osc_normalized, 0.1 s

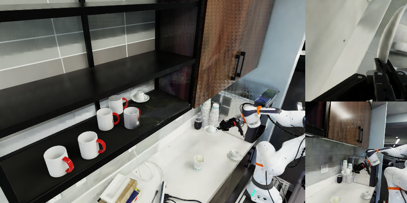R 432 -169 291, 64 60 -48, 26 42 87, 5. Camera -101 1219 1307, 59 -65 -48, -73 -68 0

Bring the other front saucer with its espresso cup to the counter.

[-0.026, -0.048, -0.047, 0.000, 0.000, -0.014, 0.99]
